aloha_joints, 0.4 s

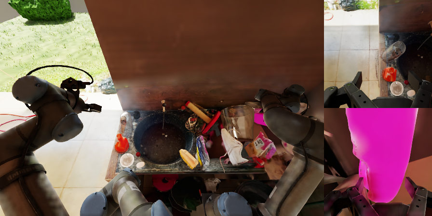R joints -122 -133 -69 -65 94 76, 582 -805 69, 7 3 -100, -94 33 -5, 80. L joints -45 -52 -111 -84 71 40, 371 356 420, 48 2 -87, 0 -100 -2, 88. Camera -42 -2 911, 66 1 -75, 0 -100 -1
[-0.794, -0.916, -1.937, -1.468, 1.237, 0.701, 1.00, -2.134, -2.318, -1.208, -1.143, 1.632, 1.328, 0.92]

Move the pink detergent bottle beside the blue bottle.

[-0.794, -0.916, -1.937, -1.468, 1.237, 0.701, 1.00, -2.132, -2.328, -1.221, -1.120, 1.632, 1.330, 0.46]
